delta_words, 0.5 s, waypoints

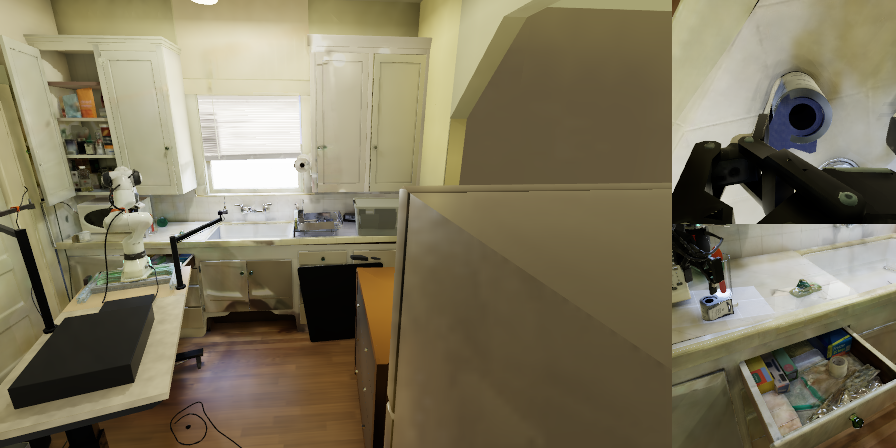R -1641 783 2444, -10 99 9, -59 -14 79, 84. Camera 1070, 0 30 95, 100 0 0

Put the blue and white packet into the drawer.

R right 11 down 8 near 5 tipnear 6 cw 15 tipright 5 open 1
